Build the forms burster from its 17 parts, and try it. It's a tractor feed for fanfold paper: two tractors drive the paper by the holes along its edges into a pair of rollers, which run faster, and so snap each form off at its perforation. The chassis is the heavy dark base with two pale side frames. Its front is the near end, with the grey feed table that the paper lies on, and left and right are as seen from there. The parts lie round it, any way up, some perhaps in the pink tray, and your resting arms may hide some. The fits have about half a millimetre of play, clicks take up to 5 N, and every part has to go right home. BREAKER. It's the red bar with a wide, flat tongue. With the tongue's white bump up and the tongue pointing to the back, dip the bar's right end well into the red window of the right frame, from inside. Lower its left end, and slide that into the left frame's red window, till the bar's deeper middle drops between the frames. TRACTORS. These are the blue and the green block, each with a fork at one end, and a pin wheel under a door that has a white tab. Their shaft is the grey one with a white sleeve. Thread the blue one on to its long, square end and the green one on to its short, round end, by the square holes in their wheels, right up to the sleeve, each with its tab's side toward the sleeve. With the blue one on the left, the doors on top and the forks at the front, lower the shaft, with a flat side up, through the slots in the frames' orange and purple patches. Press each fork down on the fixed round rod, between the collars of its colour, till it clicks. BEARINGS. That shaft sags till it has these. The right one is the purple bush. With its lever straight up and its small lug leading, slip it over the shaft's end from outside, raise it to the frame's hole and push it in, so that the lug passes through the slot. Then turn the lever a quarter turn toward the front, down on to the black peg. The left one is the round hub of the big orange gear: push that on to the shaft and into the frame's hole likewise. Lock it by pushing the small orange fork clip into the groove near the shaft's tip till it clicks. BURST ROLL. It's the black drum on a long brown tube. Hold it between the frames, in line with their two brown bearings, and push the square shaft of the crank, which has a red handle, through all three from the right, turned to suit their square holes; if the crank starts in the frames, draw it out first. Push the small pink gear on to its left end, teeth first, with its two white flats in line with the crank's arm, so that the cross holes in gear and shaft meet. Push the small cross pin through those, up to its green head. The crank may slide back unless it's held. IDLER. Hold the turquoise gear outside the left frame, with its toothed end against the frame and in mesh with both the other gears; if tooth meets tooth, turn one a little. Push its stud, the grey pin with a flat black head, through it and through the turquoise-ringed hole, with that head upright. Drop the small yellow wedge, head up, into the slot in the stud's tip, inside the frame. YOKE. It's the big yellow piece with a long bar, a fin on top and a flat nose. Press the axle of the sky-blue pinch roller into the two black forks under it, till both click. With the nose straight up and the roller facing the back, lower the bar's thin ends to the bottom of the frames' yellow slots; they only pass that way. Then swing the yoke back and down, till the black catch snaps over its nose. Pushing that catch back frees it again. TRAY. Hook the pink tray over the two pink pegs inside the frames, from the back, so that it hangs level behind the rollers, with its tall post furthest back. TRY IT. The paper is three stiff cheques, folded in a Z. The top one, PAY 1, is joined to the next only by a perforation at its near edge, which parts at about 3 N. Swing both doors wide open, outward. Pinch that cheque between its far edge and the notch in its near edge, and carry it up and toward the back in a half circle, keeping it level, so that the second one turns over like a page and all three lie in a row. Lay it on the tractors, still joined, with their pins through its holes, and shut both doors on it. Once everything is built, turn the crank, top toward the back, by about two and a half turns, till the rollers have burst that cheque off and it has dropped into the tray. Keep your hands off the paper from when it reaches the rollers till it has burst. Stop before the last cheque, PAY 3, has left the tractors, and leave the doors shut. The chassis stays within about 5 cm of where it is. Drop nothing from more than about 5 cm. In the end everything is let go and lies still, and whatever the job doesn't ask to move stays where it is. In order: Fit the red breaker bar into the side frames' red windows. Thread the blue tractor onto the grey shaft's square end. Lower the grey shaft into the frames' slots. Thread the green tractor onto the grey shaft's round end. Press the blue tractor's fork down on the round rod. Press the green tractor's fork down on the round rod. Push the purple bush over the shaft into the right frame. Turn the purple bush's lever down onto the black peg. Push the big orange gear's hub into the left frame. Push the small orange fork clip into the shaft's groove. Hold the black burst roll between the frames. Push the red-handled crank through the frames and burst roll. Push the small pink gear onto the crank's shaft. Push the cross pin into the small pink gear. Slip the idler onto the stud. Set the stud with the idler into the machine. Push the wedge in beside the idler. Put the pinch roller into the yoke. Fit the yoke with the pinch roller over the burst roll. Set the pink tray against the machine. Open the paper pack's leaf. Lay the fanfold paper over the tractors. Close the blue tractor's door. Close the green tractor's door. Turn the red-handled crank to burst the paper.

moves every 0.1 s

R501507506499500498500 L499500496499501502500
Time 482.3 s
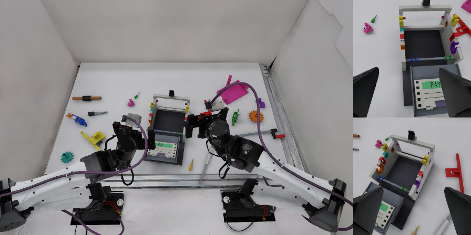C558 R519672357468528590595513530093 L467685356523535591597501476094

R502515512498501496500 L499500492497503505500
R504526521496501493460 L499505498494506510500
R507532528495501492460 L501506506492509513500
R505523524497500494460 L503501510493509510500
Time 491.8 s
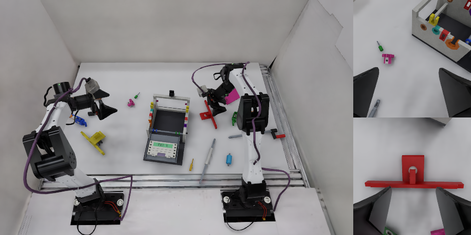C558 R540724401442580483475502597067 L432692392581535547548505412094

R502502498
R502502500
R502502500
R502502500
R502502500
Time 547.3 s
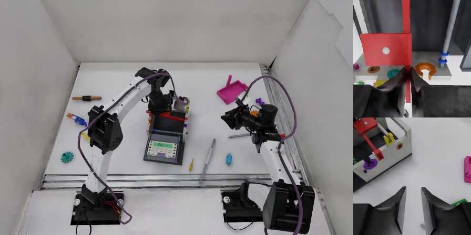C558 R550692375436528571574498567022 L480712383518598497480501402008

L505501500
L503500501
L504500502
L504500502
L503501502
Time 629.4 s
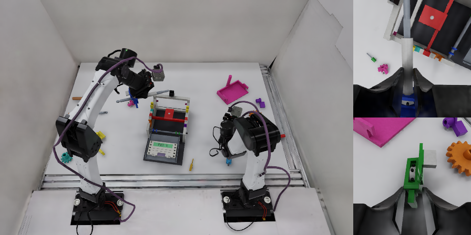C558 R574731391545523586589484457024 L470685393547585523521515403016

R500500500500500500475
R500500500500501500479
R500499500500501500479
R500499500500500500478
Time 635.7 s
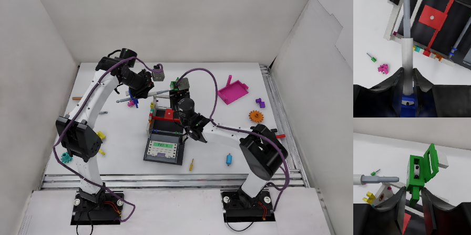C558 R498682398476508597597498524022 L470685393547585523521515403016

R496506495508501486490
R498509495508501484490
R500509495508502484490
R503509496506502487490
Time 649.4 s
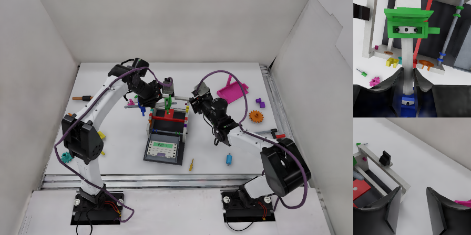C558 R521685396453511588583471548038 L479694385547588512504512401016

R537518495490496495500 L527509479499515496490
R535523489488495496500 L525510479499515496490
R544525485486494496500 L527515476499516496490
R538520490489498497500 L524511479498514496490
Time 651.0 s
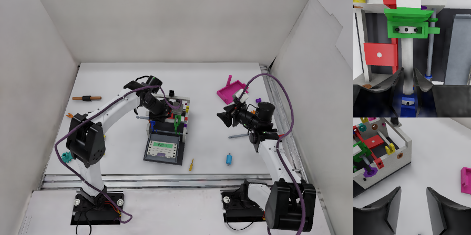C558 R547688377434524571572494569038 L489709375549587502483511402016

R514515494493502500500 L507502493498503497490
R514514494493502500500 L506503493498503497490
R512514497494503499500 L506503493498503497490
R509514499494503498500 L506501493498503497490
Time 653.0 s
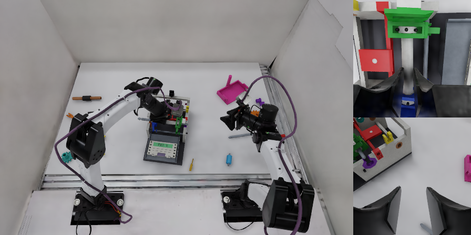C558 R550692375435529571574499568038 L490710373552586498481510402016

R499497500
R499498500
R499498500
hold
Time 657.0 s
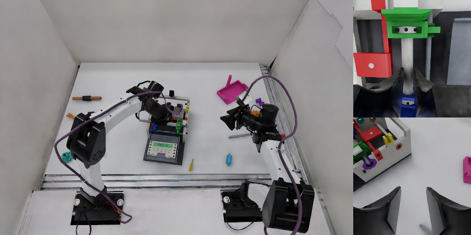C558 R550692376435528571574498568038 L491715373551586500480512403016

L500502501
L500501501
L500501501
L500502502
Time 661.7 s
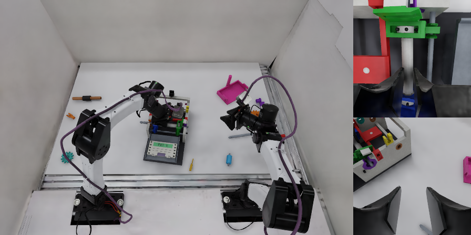C558 R550692376435528571574498568038 L491718374552585493481504402016

L499502500
L499502500
L499502500
L499502500
L499502500
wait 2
L498501501
L498501501
L498501501
L499501500500500501517
L499501500500500501517
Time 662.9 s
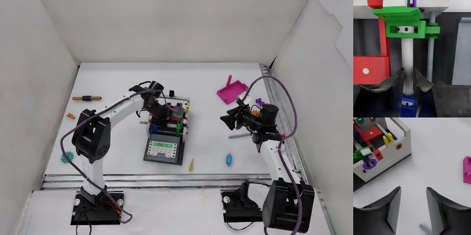C558 R550692376435528571574498568038 L491719374552585494481505402023

L499501500500500501515
L498501498
L498501498
L498501498
L498501498
L499501498
L499500498
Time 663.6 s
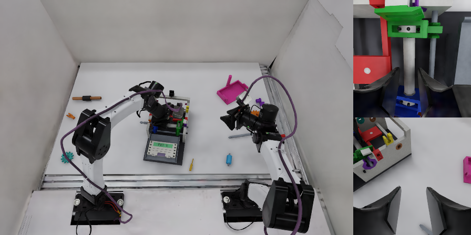C558 R550692376435528571574498568038 L491719374552585494481505402030

L495494498
L491487499
L488481500
L487475502
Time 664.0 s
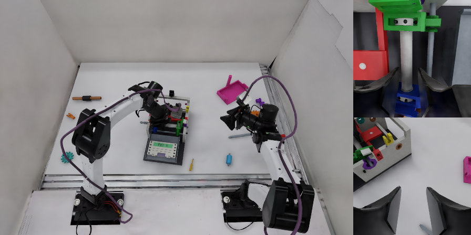C558 R550692376435528571574498568038 L488719374550586492481502402030

L487470498504500504500
L487467492507500509500
L485464485511499515470
L480459480514498519470
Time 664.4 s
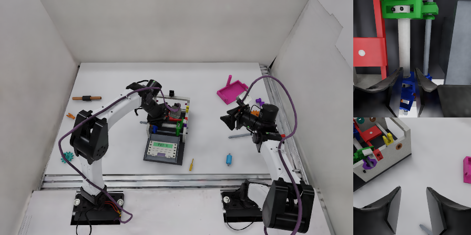C558 R550692376435528571574498568038 L484716373542591496481505402010

L479461481515497519481
L478468481513496518500
L478479485511495516500
L482492489507495511500
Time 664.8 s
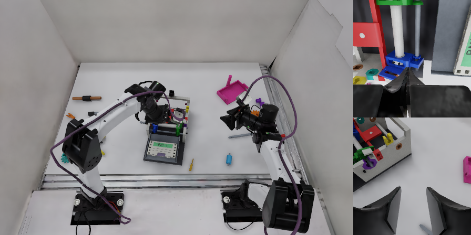C558 R550692376435528571574498568038 L479709369526596508480514403000

L487498492504495507500
L493500495503496503500
L498498497503497500500
L501498498503498499500
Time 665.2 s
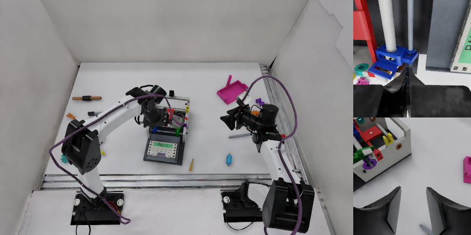C558 R550692376435528571574498568038 L476712367519598508481512403000

L504498499504499498500
L504495500504499497500
L505494500504499497500
L504491500504499497500
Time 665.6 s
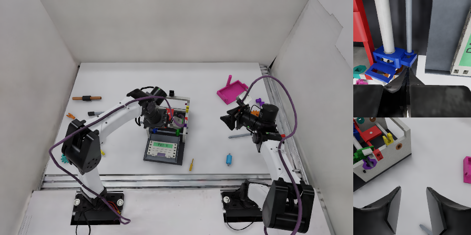C558 R550692376435528571574498568038 L476713367518598509481512403000

L504490500504499497500
L504491499503499497500
L504491499503499497500
L504491499503499497500
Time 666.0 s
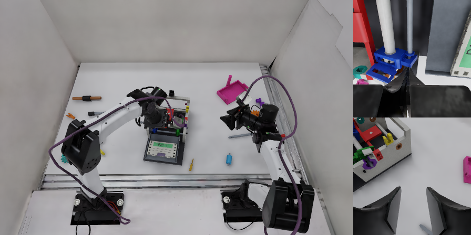C558 R550692376435528571574498568038 L476713367519598510481514403000

L502491500503499498500
L501494501
hold
hold
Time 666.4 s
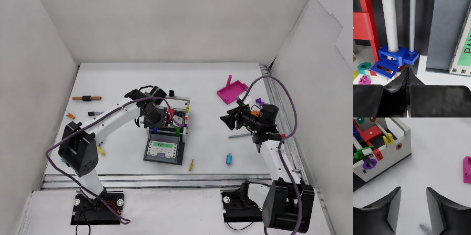C558 R550692376435528571574498568038 L477711367521597513482517403000

L500502500
L500502500
L500502500
L500502500
L500502500
L500502500
hold
L500502500
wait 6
L500504500
L500506500
L501507500
L501508499
L501509500
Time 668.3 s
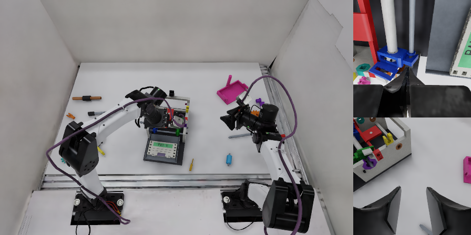C558 R550692376435528571574498568038 L477712367521597513482516403000

L500509500
L500509500
L500508501
L500508501
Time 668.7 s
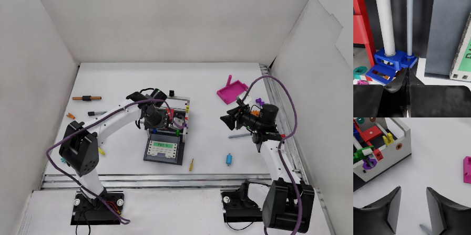C558 R550692376435528571574498568038 L477714367520597512482516403000

L501508501
L500509501
L500509501
L500510501
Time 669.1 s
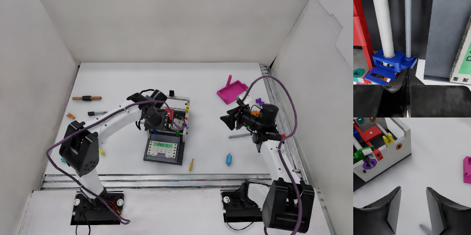C558 R550692376435528571574498568038 L477716367520597512482516403000

L501509502
L500508501
L500508501
L500508501
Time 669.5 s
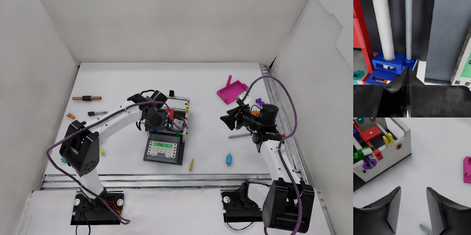C558 R550692376435528571574498568038 L477717367521597513482517403000

L500510500
L499511500
L499512500
L500500500
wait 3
R507502506498503499500 L500495500
R513504513497506499500 L500490500
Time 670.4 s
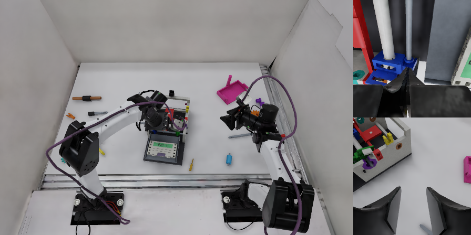C558 R550692376435529571574499568038 L477717367521597513482517403000

R523506522496511498500 L500486500
R533505531496515496500 L500481500
R529500526498513496500 L500484500
R533501527498514496511 L506486500500499500500
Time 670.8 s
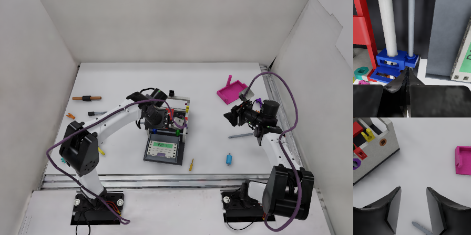C558 R557696382442534574579502561039 L477714367521597513482517403000

R536504527497515496511 L513487499501498501500
R540506530496517495508 L518486500
R544509531496518495500 L525485499501497502500
R545509529496518495500 L527485498501495502500
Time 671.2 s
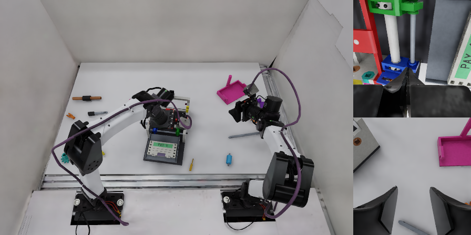C558 R565699388452539578586503551048 L483711367520597514481518403000

R548510529496519495500 L530484498501493503500
R549510528496519495500 L532486494502493503500
R549510527496518494500 L533487492502492503500
R550510525497518494500 L533488491502491503500
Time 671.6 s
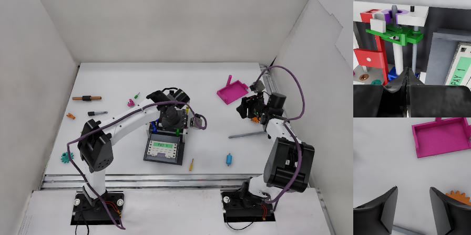C558 R578706396467548581593503536048 L497708365518597517484520403000

R551511524497518494500 L525498494502492502500
R552513521496518494500 L516507498501492501500
R552512521497518494500 L507515500501493501500
R553512520497518494500 L504511504501494500500
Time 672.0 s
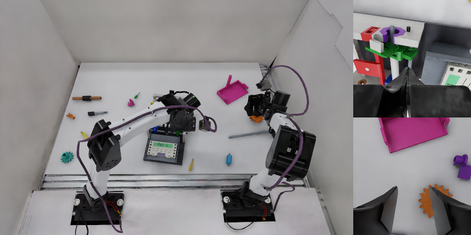C558 R591713400481555581597501522048 L503710363515597519488521403000

R553513518497518494500 L503508504501496500500
R551512517498517494500 L502504503
R547511515498515495500 L501502502
R542507514499514495500 L501500502
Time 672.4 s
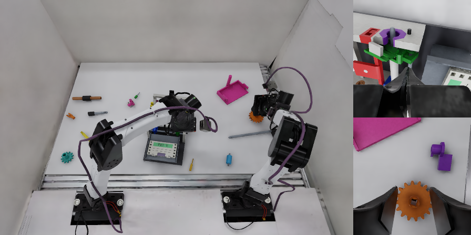C558 R602721403493561579600499510048 L503711364514597519490521403000

R538503514501512495500 L501500502
R533501512501511495500
R528500513502509496500
R524498514503507496500
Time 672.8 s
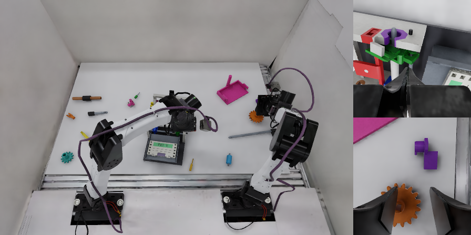C558 R608725404499564577600498503048 L503711364515597520491521403000

R521497514504506496500
R519496513504506496500
R519495513504506496500
R519495514504506496500
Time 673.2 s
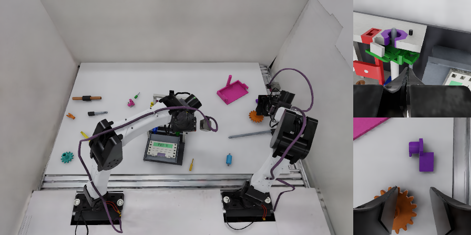C558 R610727406501565576600497501048 L503711364515597520491521403000

R518495514504505497500
R516494512504505497500
R515493510504504497500
R514491508504504497500
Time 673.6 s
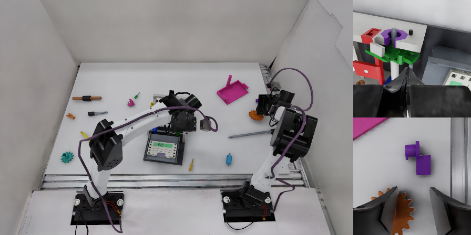C558 R611728407502565576600497500048 L503711364515597520491521403000

R513490508504504497500
R513490508504504497500
R513490508504504497500
R512492507504503498500
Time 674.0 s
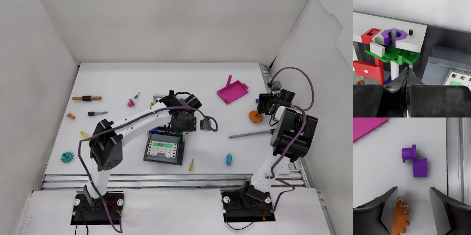C558 R613726408504564577600495498048 L503711364515597520491521403000

R509495505503503498500
R505498502
hold
hold
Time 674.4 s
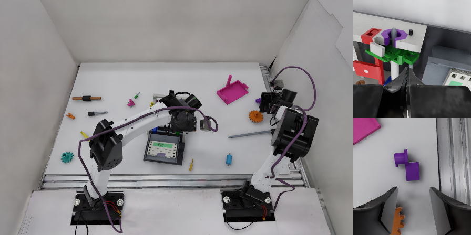C558 R615725409507562578600494496048 L503711364515597520491521403000

R498501500
R498501499
R498501499
R497501499
R498501499
R498501499
R498501499
R498501499
R498501499
R498501499
R498501499
R498501499
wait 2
L500502500
L500504500
L501506500501501500500
L501507499
L500510499
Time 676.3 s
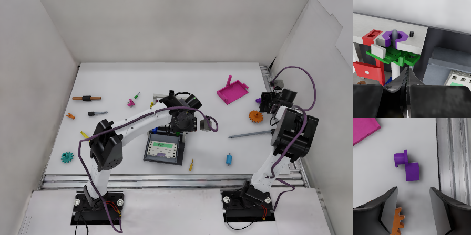C558 R615725409507562578600494496048 L504712364515597520491522403000

L499511498
L499510498
L499510499
L499510499
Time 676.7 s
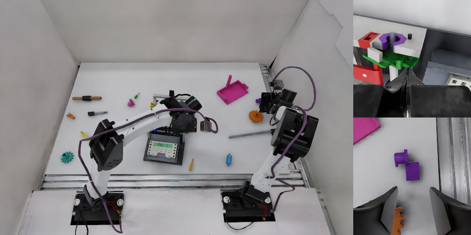C558 R615725409507562578600494496048 L504714364515597520491522403000

L499510499
L499510499
L499510498
L498510498
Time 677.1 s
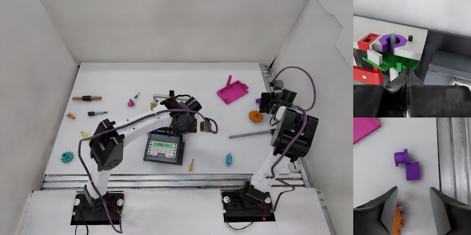C558 R615726409507562578600494496048 L504715365515596521491523403000

L498511498
L498511497
L498511497
L497512497
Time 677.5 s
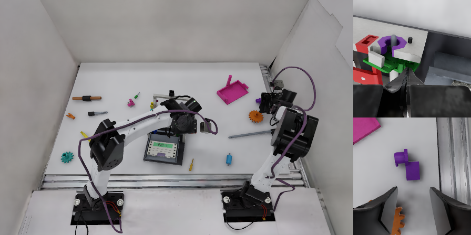C558 R615726409507562578600494496048 L504716365515596522491523403000

L497511497
L498511497
L498512497
L497513497
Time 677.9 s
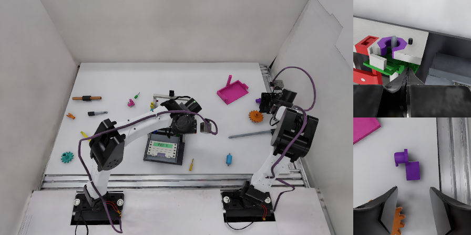C558 R615726409507562578600494496048 L504717365516596522491524403000

L497514496
L497515495
L496517494497501501500
L496516494497501501500
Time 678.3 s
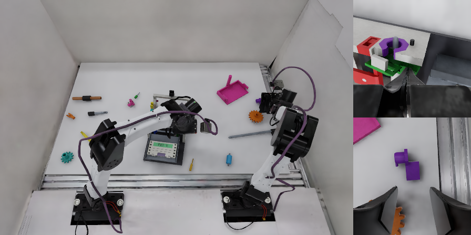C558 R615726409507562578600494496048 L505717366516596524491525404000

L496516494497501501500
L496516494497501501500
L496516494497501501500
L496516494496501501500
